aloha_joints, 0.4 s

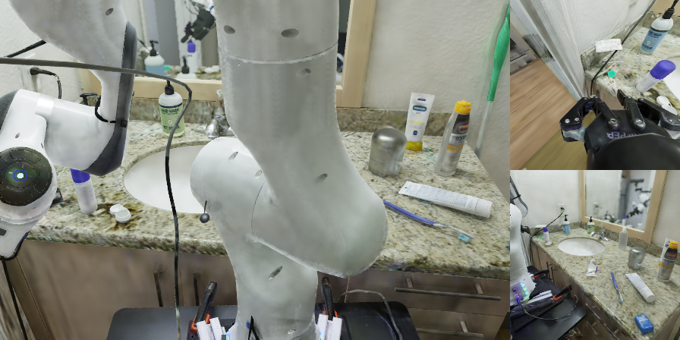R joints 139 6 -72 -146 -122 157 -29, 242 472 90, 62 46 -63, 56 -83 -6, 46. Camera -402 46 577, 85 -3 -53, -3 -100 0
[2.429, 0.097, -1.264, -2.551, -2.122, 2.743, -0.508, 0.52]

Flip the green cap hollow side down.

[2.151, 0.466, -0.969, -2.426, -2.433, 2.653, 0.002, 0.51]
